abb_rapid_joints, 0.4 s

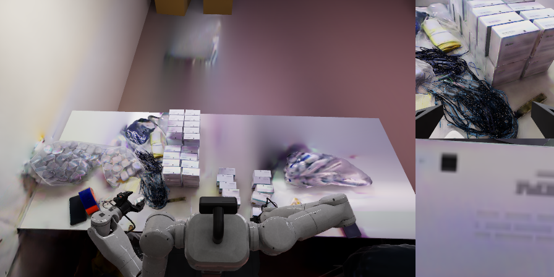R joints 1 -20 -70 -126 111 -4 -40, 183 -277 27, 20 1 -98, 0 -100 -1, 41. L joints 123 -80 -152 -120 1 30 -83, 248 401 229, 73 -35 -59, -38 -92 6, 90. Camera -186 37 1439, 56 0 -83, 2 -100 1
T_ROB_R: MoveAbsJ [0.8,-19.9,-70.1,-125.5,110.8,-4.3,-40.4], vmax, fine, tool0;
T_ROB_R: g_MoveTo 40.8;
T_ROB_L: MoveAbsJ [123.3,-80.4,-151.7,-120.0,1.2,29.9,-83.3], vmax, fine, tool0;
T_ROB_L: g_MoveTo 89.8;

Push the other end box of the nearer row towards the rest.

T_ROB_R: MoveAbsJ [4.1,-20.7,-67.8,-119.6,114.9,1.6,-36.0], vmax, fine, tool0;
T_ROB_R: g_MoveTo 40.3;
